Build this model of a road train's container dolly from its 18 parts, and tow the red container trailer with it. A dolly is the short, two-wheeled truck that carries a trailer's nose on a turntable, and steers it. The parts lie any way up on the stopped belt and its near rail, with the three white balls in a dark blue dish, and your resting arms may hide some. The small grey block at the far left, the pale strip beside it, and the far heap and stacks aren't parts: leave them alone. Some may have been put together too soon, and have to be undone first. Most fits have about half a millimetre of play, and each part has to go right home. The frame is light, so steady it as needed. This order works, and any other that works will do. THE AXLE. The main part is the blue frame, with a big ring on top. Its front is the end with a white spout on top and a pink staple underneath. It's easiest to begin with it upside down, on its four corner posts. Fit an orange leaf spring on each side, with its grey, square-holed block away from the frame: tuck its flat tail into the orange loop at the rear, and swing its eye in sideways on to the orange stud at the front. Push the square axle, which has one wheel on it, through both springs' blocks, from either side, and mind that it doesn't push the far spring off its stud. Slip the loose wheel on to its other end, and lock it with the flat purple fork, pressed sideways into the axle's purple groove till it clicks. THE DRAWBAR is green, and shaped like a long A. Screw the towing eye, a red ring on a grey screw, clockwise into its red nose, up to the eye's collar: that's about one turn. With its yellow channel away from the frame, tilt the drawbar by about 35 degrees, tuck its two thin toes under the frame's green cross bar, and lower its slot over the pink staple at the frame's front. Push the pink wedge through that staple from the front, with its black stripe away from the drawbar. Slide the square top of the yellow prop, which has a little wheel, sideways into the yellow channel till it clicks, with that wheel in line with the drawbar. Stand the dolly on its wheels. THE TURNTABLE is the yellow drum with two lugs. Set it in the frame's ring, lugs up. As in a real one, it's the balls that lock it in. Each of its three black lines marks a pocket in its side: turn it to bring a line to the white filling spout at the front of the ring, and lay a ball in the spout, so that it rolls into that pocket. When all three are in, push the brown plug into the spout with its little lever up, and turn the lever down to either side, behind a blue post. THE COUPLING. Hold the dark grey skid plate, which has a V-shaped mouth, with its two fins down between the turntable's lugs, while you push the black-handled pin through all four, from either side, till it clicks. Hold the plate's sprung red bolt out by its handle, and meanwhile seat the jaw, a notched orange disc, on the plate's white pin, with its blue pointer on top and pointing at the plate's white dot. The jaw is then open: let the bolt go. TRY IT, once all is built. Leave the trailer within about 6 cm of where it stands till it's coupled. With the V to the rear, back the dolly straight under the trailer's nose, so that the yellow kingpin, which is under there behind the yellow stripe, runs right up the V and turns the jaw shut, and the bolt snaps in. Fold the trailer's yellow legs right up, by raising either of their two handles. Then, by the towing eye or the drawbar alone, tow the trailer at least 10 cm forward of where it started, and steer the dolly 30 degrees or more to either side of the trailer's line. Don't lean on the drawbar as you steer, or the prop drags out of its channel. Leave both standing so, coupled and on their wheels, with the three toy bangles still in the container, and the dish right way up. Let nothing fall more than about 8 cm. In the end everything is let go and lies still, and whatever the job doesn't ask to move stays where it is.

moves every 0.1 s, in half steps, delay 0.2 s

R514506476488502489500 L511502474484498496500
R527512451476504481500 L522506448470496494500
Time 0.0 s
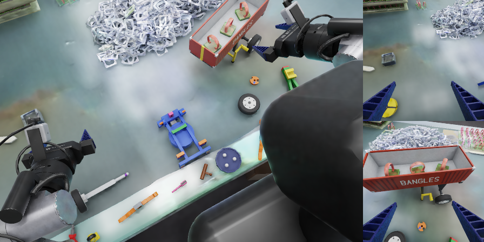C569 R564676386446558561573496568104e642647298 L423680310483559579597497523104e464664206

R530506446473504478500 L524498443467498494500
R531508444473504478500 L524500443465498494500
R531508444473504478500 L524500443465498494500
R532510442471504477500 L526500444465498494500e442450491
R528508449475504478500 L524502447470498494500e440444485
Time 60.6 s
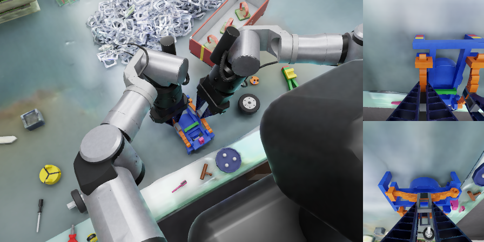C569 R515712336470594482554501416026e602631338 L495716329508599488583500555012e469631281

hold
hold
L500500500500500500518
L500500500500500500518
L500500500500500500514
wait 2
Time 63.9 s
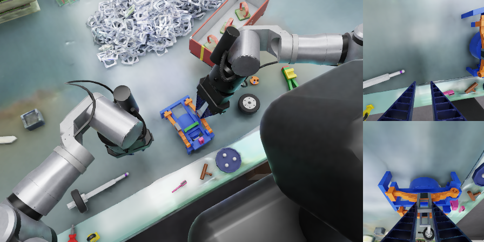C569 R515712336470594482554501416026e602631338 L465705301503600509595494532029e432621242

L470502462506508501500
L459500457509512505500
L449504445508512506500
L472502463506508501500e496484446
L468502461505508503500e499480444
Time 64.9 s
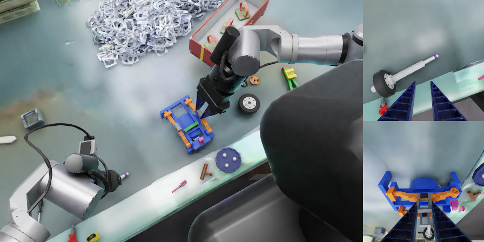C569 R515712336470594482554501416026e602631338 L445706280499597524599497513029e428605211

L477502470504504502500
L481502475504504502500
L486504479
L488502485501502503500
L488502487
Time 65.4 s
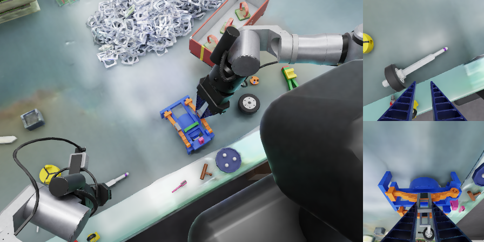C569 R515712336470594482554501416026e602631338 L440706274499596528600499508029e429598206

L490502488502502501500
L492502489
L490502488502502501500
L490502488
L491502491
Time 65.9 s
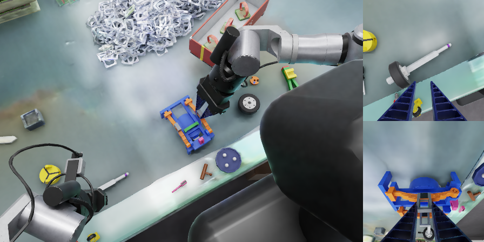C569 R515712336470594482554501416026e602631338 L438706272499595530600499506029e430595204

L496502496
hold
hold
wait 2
L495506502498516504515
L494510504497532510515
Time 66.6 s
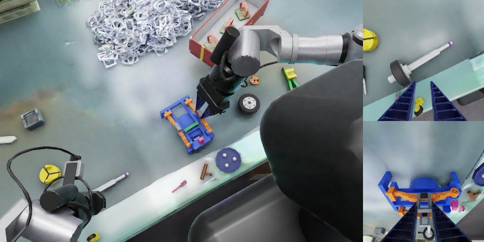C569 R515712336470594482554501416026e602631338 L437706270499595530600500506029e430595204

L496510507497534510508
L496510507498534508500
L495512509498534508500
L496512507498534508500
L496512507498534508500
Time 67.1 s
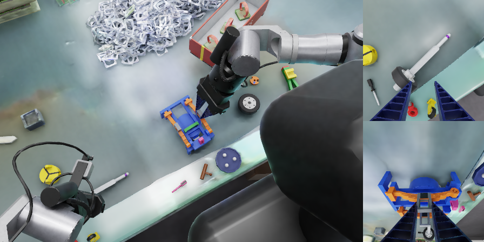C569 R515712336470594482554501416026e602631338 L435709271500596528596508474043e430597205

L495512506498534508500
L496510507498534508500
L496510507498534508500
L495512509498536508500
L496512507498536508500
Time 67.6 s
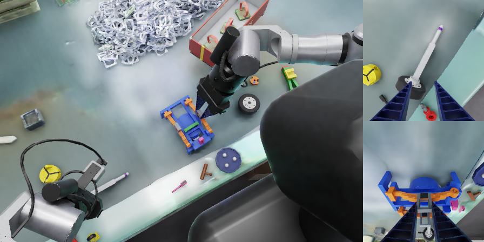C569 R515712336470594482554501416026e602631338 L434712273501597526582514444043e429601206

L496510507498534508500
L496510507499532506500
L496506507500520504500
L497506505500520504500
L496510507499530506500
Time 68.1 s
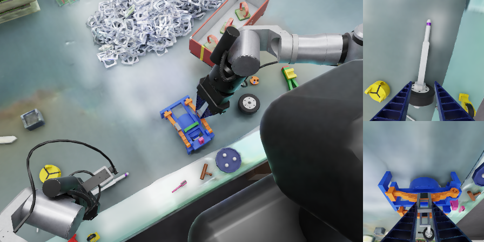C569 R515712336470594482554501416026e602631338 L433715274502597524562518423043e428603208

L497508505498520504500
L500502504
hold
hold
hold
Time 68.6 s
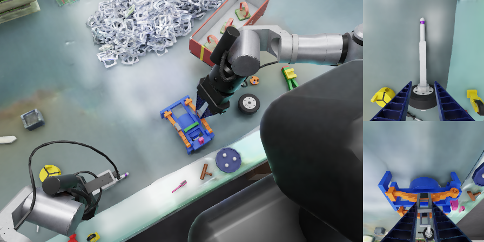C569 R515712336470594482554501416026e602631338 L433716274502597523550519415043e428605209

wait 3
L500516504
L501530507502500501500
L501532507
L503528504
L501518503503500499500
L500514500
